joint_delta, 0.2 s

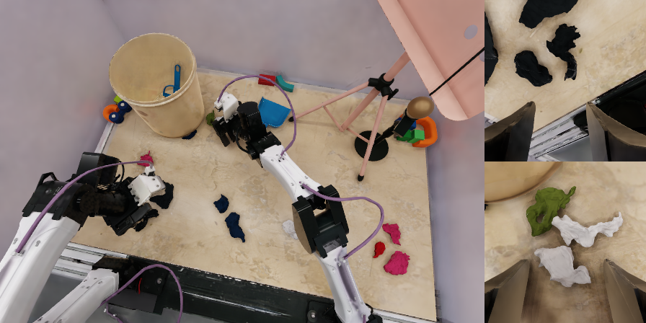R joints 37 152 122 -2 -16 -10, 519 137 19, 50 71 -49, 82 -57 0, 74. L joints 6 65 50 -70 6 46, 159 324 107, 11 -12 -99, -66 -75 2, 50. Camera 150 5 751, 32 7 -94, 19 -98 0

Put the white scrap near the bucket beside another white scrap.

R499499505494499500459 L500499500500500500501
